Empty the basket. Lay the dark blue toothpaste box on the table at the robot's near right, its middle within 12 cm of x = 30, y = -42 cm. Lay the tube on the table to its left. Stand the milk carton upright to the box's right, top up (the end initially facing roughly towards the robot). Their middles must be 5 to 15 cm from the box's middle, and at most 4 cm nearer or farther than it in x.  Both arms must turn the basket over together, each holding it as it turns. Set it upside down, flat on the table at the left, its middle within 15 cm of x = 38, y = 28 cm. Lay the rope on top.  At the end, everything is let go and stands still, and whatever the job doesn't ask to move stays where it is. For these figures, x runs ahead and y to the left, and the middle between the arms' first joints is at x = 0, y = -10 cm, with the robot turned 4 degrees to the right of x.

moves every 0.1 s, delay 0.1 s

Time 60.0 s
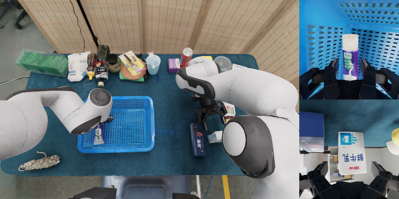C568 R581693289530540413595494530085e567589259 L435706299470595496594530513043e426555235

L500504502
hold
L499498500
L499496499
L499496499
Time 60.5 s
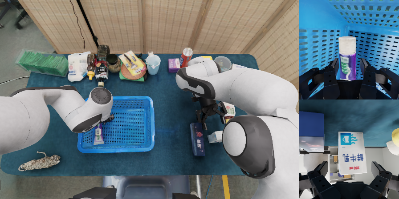C568 R581693289530540413595494530085e568588259 L435708300471596495595530513043e425556238

L499496499
L499496499
L499496499
L499496499
L499496499
L499496499
L499496499
L499497499
L499498498
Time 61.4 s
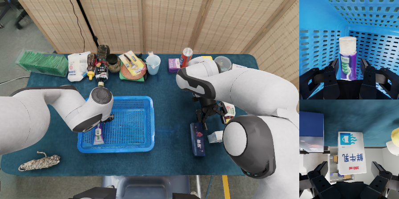C568 R581693290530540413595494530085e568588259 L435708300470595495594530513043e426556237

L500499498
L500500497
L501501497
L501501497
L501501497
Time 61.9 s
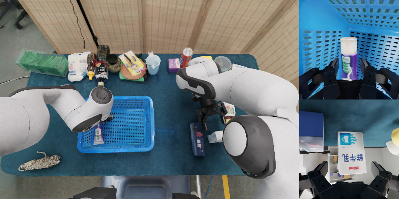C568 R581693289531540413595494531085e568588259 L435707300469595496594531513043e426556237

hold
hold
hold
hold
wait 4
L500500501500500499472
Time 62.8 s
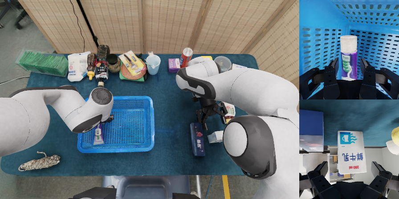C568 R581693289531540413595493531085e568588258 L435707300469595495594531513043e426556236

L500500501500500499472
L500500501500500499474
L501501500500500499489
L500501500500500499490
L500501500500500499490
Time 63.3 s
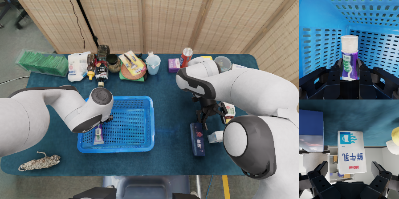C568 R581693289531540413595494531085e568588258 L435707300470595496594531513025e426556236

L500501500500500499490
hold
hold
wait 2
R501499501502502503500 L504487500
R502496502504504506500 L508473500
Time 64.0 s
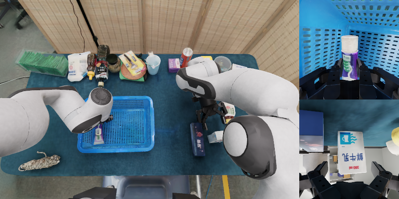C568 R581693289531540414595493531085e568588258 L435707300470595496594530514025e426555235

R503494502505506509500 L517463499
R502491501506508511500 L523456497500503502490
R500490499506509513500 L526453493500503503490
R497492498504508510500 L518464492500503503490
R496493498504507511500 L520466491500503503490
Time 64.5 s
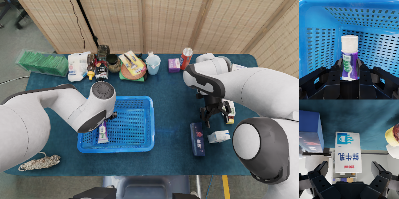C568 R584691291522548415597499524085e572584255 L444695300474596496596526513025e431551226

R494494498504508512500 L523467491499503502490
R494494499505508513500 L529464490498503502490
R494494499504507511500 L524471493499502502490
R496493499504507512500 L526469494499503503490
R495493500505508513500 L530467494499503502490
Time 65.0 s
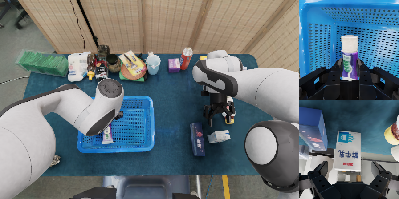C568 R585689291512554417598506518085e575581252 L452687298474597497596526512025e436548217

R495493500506509514500 L535464494499503501490
R495494500505507511500 L528470496
R496493500505507511500 L532471495
R495492500505507512500 L536473494
R494492501506508514500 L543473493498502500490
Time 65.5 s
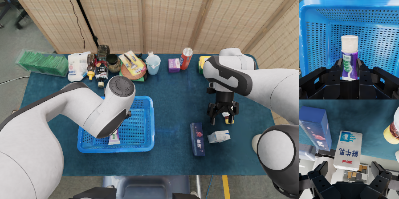C568 R586688292500560420598515511085e579578249 L462678296474597498596526510025e440547209

R495493501505507511500 L535478495
R496492501505507512500 L537481494
R495492501505508512500 L540484493499501501490
R495492502506508514500 L547486492
R495493502505507511500 L539488493
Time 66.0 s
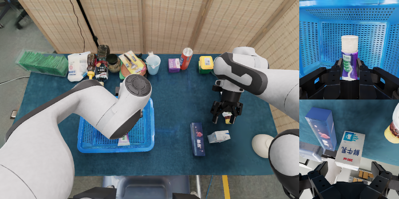C568 R587685292487564424597525504085e582576245 L474673294475597499597525507025e442547207

R496492502506507512500 L543492493498500500490
R495492502506507512500 L545496493
R494491503507508513500 L552499493497500499490
R494492502506506511500 L543501495496500499490
R495492503506507512500 L545505495496500499490
